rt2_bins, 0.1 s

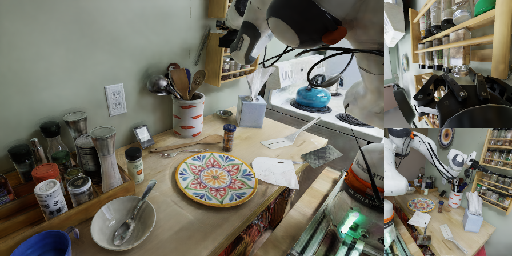R 672 -235 435, 68 -70 -23, 72 69 2, 56. Camera 24 616 467, 64 -62 -46, -69 -73 3

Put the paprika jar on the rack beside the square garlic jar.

0 128 128 128 128 128 128 94
